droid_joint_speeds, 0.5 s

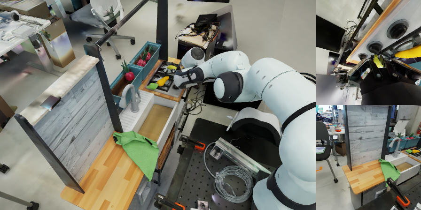R joints -51 95 5 -40 -10 171 5, 578 -640 51, 39 -42 -82, 74 67 0, 27. Camera 245 361 914, 29 -60 -74, -90 -43 0

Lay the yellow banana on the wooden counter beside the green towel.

[0.00, -0.01, 0.00, -0.02, -0.01, 0.01, 0.01, 0.67]
